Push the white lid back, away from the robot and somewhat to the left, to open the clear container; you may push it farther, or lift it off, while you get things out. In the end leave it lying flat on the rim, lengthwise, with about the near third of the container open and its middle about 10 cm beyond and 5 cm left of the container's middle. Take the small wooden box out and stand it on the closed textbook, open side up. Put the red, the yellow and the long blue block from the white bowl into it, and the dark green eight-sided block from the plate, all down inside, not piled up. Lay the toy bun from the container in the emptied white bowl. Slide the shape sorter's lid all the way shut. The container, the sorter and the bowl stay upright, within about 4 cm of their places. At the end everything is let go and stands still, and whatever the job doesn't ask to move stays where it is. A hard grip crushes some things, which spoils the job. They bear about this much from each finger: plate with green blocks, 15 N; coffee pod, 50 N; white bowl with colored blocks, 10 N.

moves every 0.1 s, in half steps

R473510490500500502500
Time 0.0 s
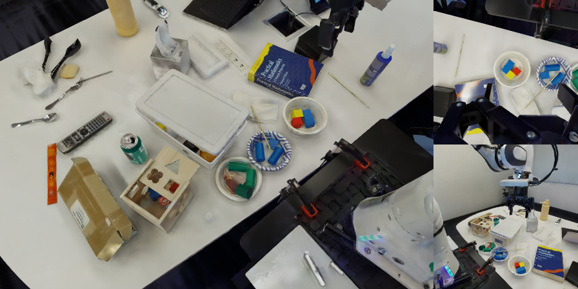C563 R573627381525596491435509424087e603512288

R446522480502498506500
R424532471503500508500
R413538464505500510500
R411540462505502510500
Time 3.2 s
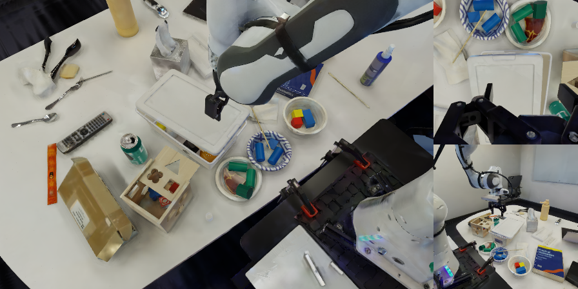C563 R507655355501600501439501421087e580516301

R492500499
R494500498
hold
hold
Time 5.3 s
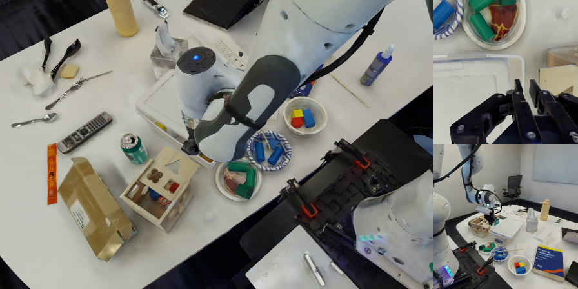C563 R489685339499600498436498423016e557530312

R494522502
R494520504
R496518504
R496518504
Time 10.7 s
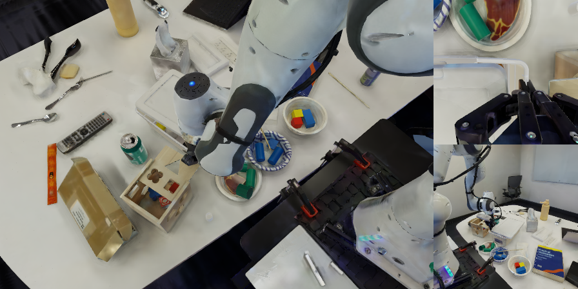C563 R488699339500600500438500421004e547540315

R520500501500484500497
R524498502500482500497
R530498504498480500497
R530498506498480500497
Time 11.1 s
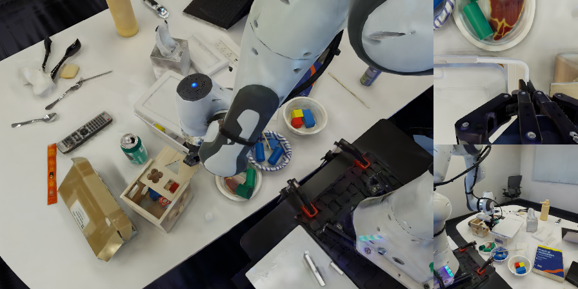C563 R489699339500600501442501418004e547540315

R526498506498484498497
R522498502498488498497
R518498501498490498497
R518498501498492498497
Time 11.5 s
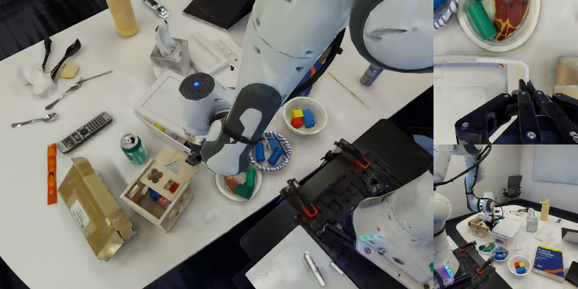C563 R490699339500600501444501417004e548539316

R518498501498492498497
R516498501498492498497
R512500499
R508500497
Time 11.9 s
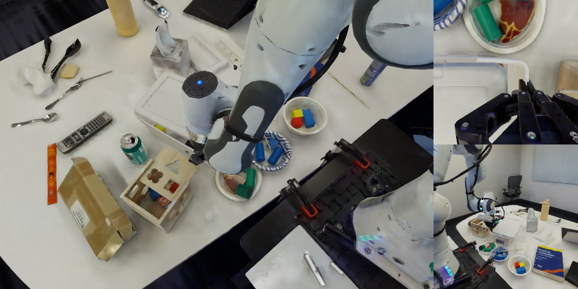C563 R492699340500600501447501415004e549539316

R504500496
R500500494
R500500494
R500500494
R500500494
R500500494
R500500494
R500500494
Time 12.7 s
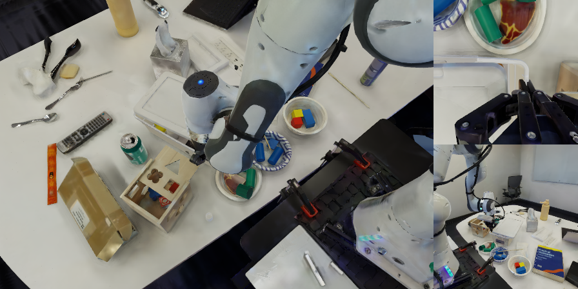C563 R492699340500600500448500415004e549539316

R500500496
hold
hold
hold
R498500500500502500514
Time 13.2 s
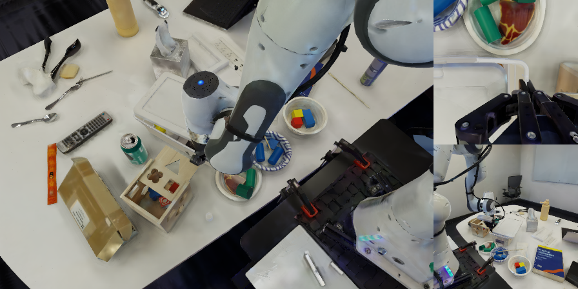C563 R492699340500600500448500415004e549539316

R498500500500502500511
R498498500500502500509
R495496508
R495496512
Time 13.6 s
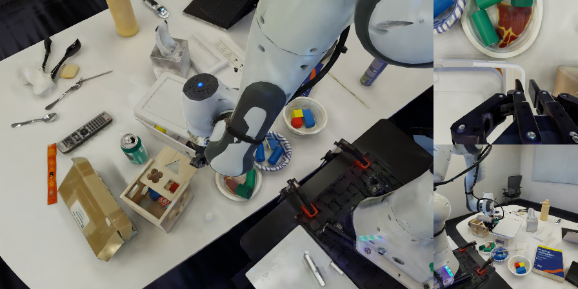C563 R493699338501600499448500414014e549539316

R495496512
R495496512
R495496512
R495496510
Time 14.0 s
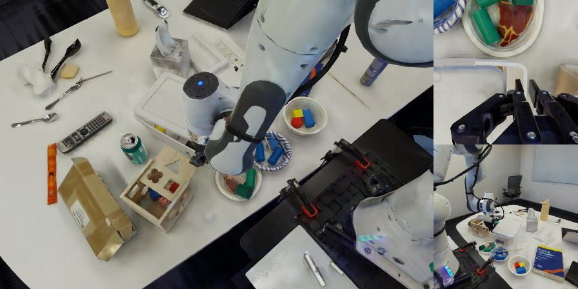C563 R492699339501600500447500415014e549538316

R494498506
R496450502
R498404500
R525398512
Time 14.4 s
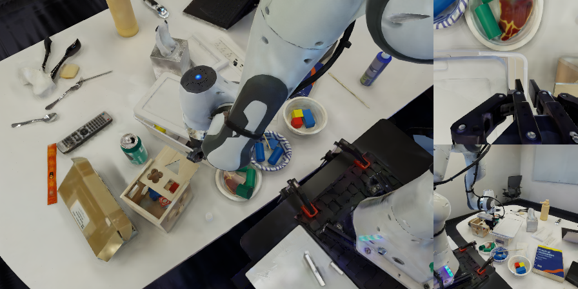C563 R490693341500600501446501416014e552536315

R556406522498496500500
R580432528498492500500
R597460535498490498500
R599478535496490498500
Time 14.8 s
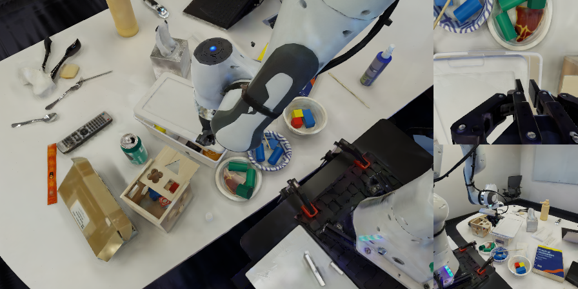C563 R499683348500600501446501416014e562528314

R593488534496488498500
R572492523496490500500
R559492518498490500500
R549492513498490502500
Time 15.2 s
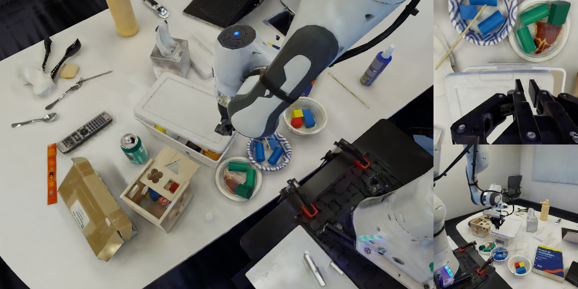C563 R510682354501600500448501415014e567526316

R541492511500490502500
R537492509500490502500
R531492508500492504500
R526494506500492504500
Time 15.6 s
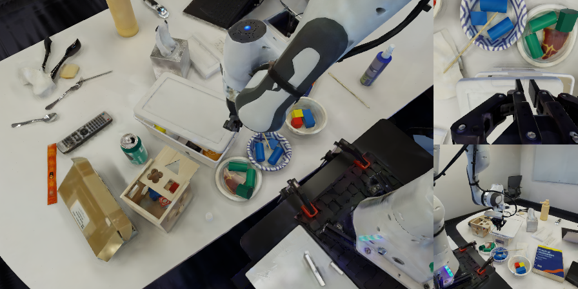C563 R515681356502600500449501414014e569525316

R523494506500492504500
R520496505500492504500
R518496505500492504500
R518496503500492504500
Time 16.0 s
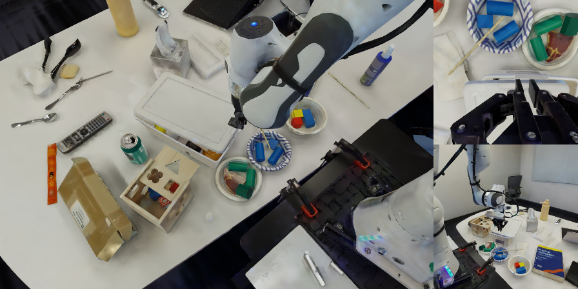C563 R518681359502600500450501413014e571524316

R514496501500492504500
R508496497500494504500
R504496496500494504500
R502498494500494504500
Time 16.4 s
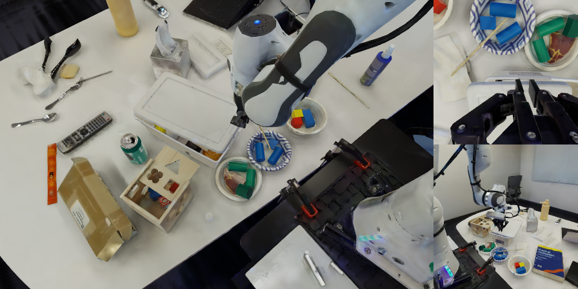C563 R520681359502600500450501413014e572524316

R502498494500494504500
R502498494500494504500
R502498494
R502498496
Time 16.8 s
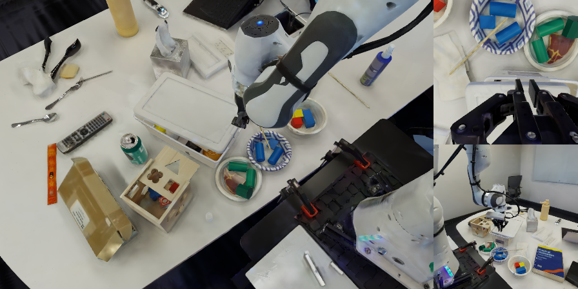C563 R520681359500600500452500412014e572524316

hold
hold
hold
hold
hold
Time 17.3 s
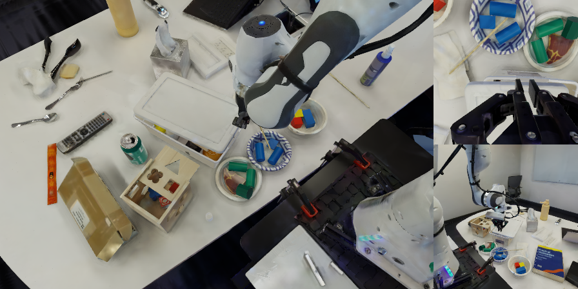C563 R520681358500600500453500412014e572524316

R498526500500500500540
R496550502500500500540
R496550502500500500540
R498562502500498498540
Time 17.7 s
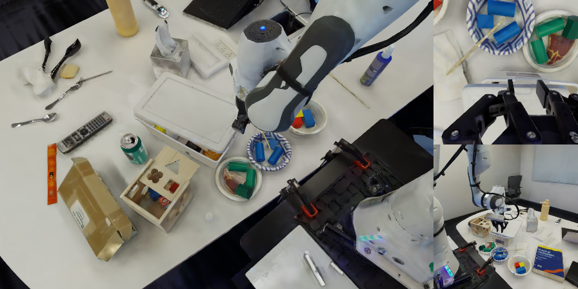C563 R520684358499600500452499412040e571525318

R496566506500498498540
R495564508502498496540
R491552511502498496534
R489548513502498496524
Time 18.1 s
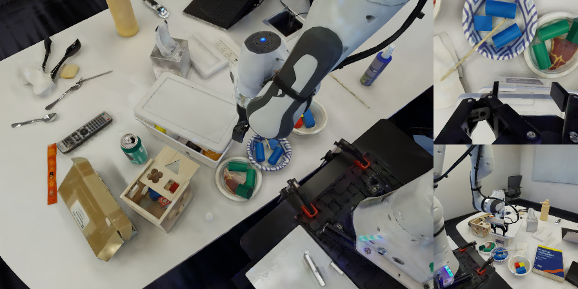C563 R521690357499600499453499412076e567529322

R487544513502500498515
R489542513502500498506
R491540513
R493540513
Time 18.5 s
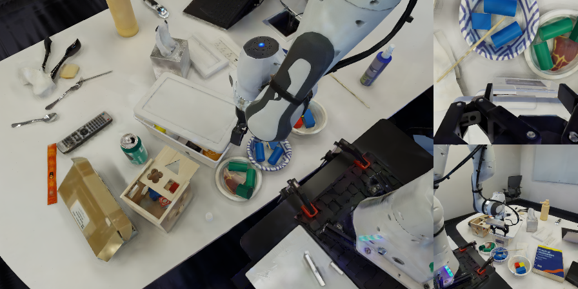C563 R520693357498600499453498412088e565531324

R491538513
R491538511
R491534511
R493528511
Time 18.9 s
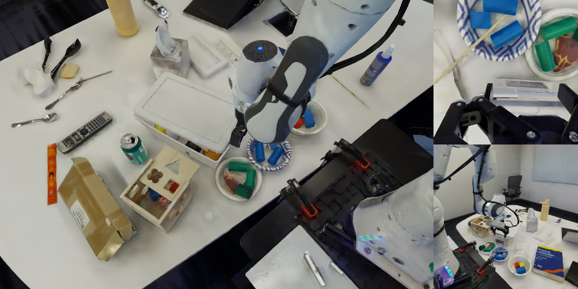C563 R520696357498600499453498412088e564533326

R493524511
R495520510
R495518510
R495516510
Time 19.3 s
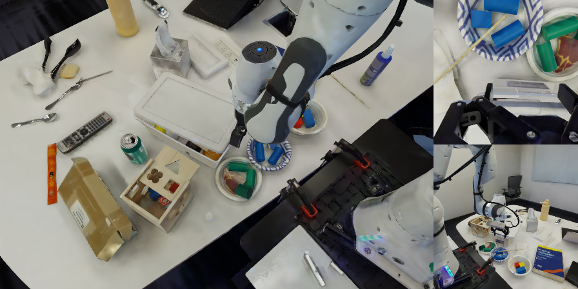C563 R520697358499600499454499411088e563534326

R495516508
R494512504
R496508502
hold
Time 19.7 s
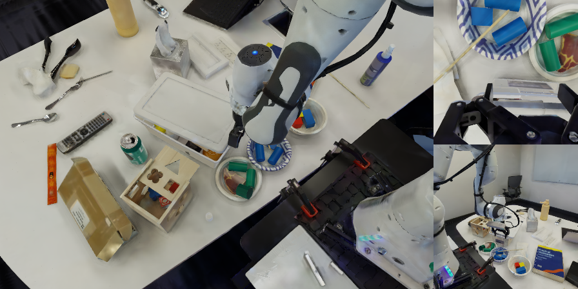C563 R519699359500600500454500411088e561536327

hold
R502496500
R502496498
R502496498
R502496498
R502496498
R502496498
R502496498
R502496498
R494496502
R485496509
R477496514
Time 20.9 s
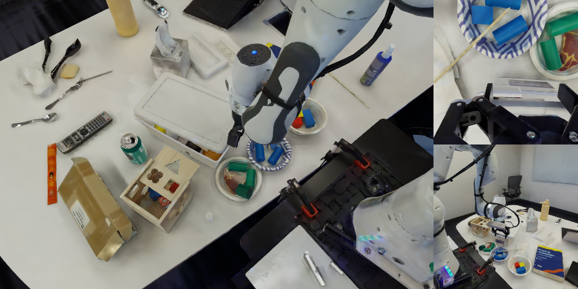C563 R518699360500600500453500412088e560536327

R469496516
R467500516
R465502514
R465514514
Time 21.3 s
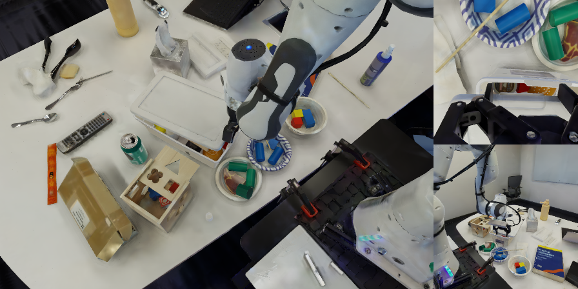C563 R514698363499600501454501411088e560536327

R465524512
R451528521
R438526528
R424522537
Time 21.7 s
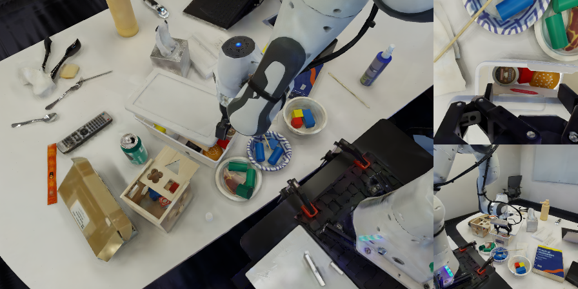C563 R509699366499600502454501411088e558539328

R417518540
R438518528
R442518524496504498500
R447520522496504498500
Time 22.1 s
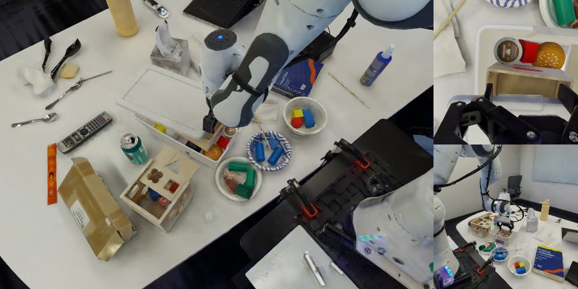C563 R500699372499600502454502411088e556542330

R447518520494504498500
R459518513494504498500
R463518511494502498500
R467518508494502498500
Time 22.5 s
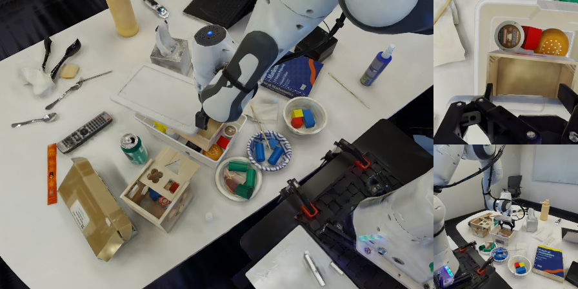C563 R495699375499600502454502411088e554545331

R468518506494502498500
R470516504494502498500
R472516502494502498500
R472516502496502498500
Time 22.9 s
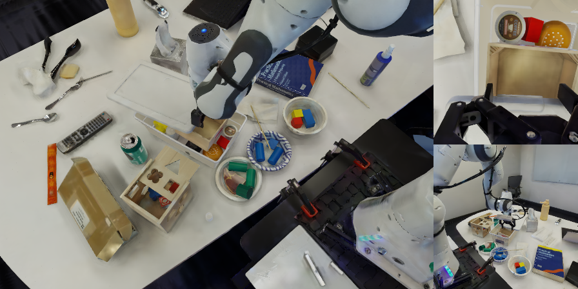C563 R492699377499600502453502411088e553546332

R472516502
R476516500494502498500
R482516499494502498500
R488516497494504498500
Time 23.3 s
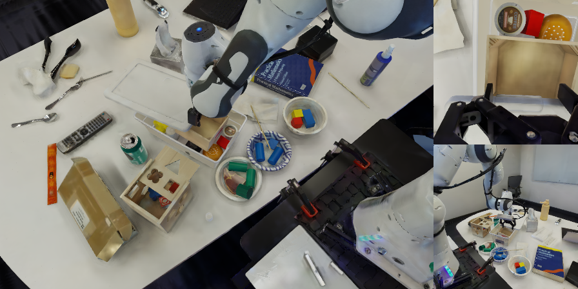C563 R490699378499600502453502411088e552548332

R492516495494502498500
R491516493494502498500
R493514492494502498500
R493514492
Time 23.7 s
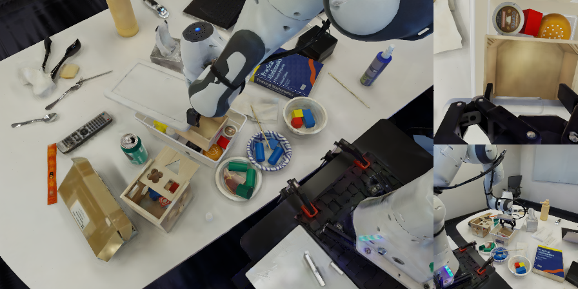C563 R489700378500600501452501412088e552548332

R494510496
R496506498
hold
hold
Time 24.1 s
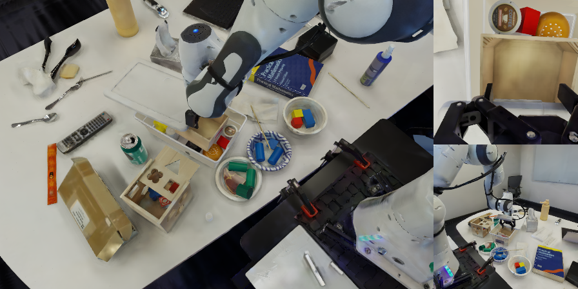C563 R488701377500600500452500412088e551550333

R502496500
R502496500
R502496500
R502496500
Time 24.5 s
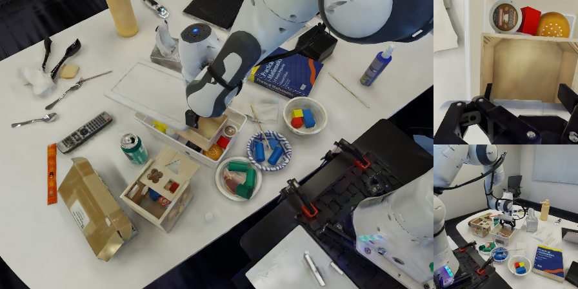C563 R488701377500600500453500412088e551549332

R502496500
R502496500
R502496500
R502496500
R508458495
R511418491
R503420462500504500500
R495434430500506500500
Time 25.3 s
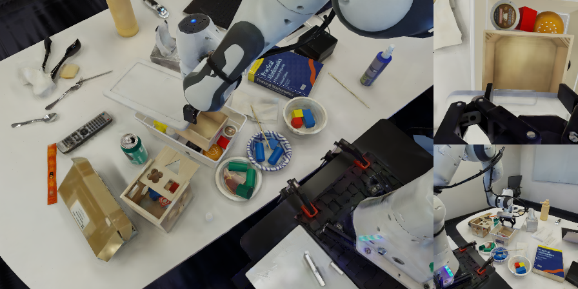C563 R487695377500600500452500412088e553546331

R494460418500508500500
R492486408500512498500
R490498412500512498500
R489504425502514500500
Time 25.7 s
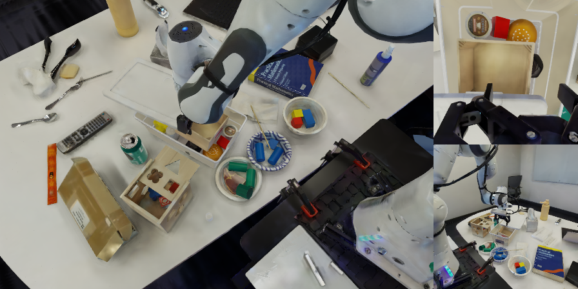C563 R484691364501600499451499413087e552541324

R490502441502512500500
R495510460504512502500
R498516476504510502500
R503522486504510504500
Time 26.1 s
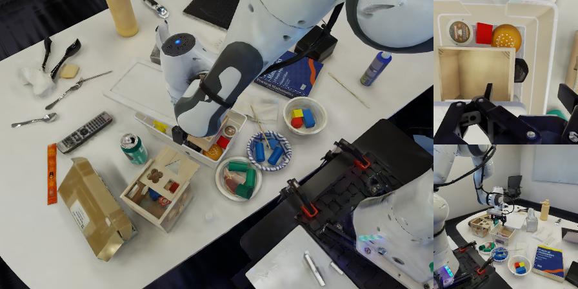C563 R482692357502600498449499414087e550541322

R501524492504508504500
R502528494504508504500
R500528494504508502500
R498530494504508502500
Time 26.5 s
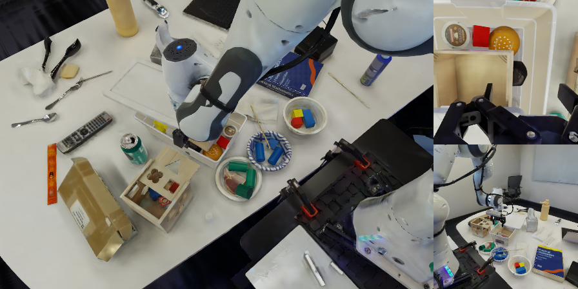C563 R482694355502600498448499415087e549542322

R495528492504506504500
R494524496504506504500
R496518500504506504500
R496514504504506502500
